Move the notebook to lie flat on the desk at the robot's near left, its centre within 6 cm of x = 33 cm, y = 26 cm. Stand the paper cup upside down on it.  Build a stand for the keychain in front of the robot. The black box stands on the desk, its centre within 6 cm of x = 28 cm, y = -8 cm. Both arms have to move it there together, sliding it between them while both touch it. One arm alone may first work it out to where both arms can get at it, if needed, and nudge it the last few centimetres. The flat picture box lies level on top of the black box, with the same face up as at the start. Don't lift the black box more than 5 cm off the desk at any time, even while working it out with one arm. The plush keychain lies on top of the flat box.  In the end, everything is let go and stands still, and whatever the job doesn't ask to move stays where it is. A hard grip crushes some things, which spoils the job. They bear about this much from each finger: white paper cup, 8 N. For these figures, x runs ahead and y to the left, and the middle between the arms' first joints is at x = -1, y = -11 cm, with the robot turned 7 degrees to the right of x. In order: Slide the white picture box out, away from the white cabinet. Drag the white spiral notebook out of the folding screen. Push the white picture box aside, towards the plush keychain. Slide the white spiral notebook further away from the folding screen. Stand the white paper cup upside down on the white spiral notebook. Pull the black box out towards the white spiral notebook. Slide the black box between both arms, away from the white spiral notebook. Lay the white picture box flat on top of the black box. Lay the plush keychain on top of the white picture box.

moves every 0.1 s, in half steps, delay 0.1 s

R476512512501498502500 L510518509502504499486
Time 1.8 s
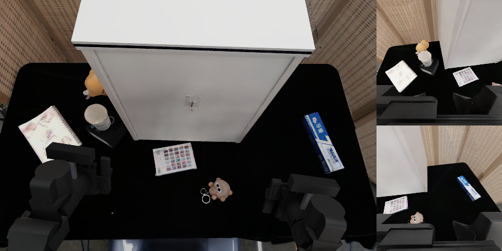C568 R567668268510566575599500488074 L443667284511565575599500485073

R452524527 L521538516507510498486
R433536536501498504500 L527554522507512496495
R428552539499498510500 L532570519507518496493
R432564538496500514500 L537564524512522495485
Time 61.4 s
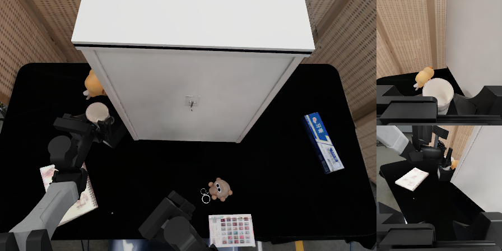C568 R487688259445559560564484575074 L430691334520514597598501480073

L494518507495494497495
L495516505495494497495
L495516505495496497495
L495516505495496497495
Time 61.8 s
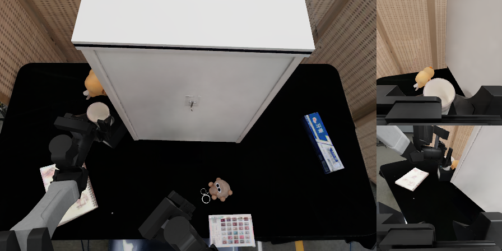C568 R487688259445559560564484575074 L430691334520514597598501480067

L495516505495496497495
L495496503495496497509
L496474501494496498500
R479476509499500512500 L493454480488494484500
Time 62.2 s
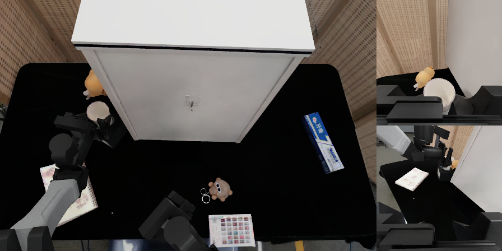C568 R487688259445559560564484575074 L430691335519515597598500481066

R461454517498500524500 L488434460483494471500
R446440523499500535500 L485422445481492460500
R441438522498500541500 L483420446481492456500
R443446520497500543500 L482436450478490451500
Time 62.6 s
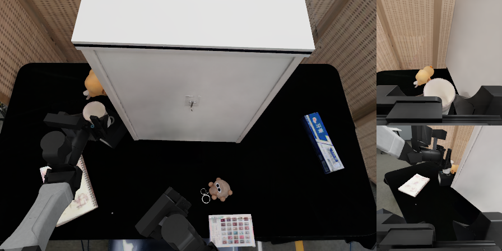C568 R481681262439552560566491575074 L429681331517518597598485486066

R444450523497502545500 L488458449472492449500
R444450523498502547500 L495470447468494446500
R444448523500500549500 L500470446468494446500
R446446523501500550500 L499464448472492447500
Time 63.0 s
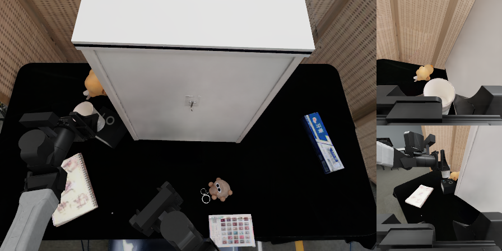C568 R474676264431541559567506574074 L426675326517526595592462494066

R448446524501500550500 L499458448474490448500
R451452522500500549500 L500456451477490446500
R451458520500500548500 L498456452477488446500
R454464519498500547500 L498456452477488446500
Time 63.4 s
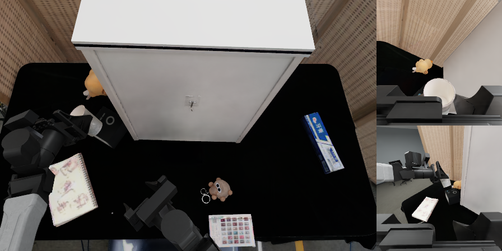C568 R466668268424524560564520574074 L425670321517532593580441505066

R457466516498500547500 L500456452477488446500
R459470514498500547500 L500456451477488446500
R460472512498500547500 L502454451477488446500
R458470512498498547500 L502454451477486446500
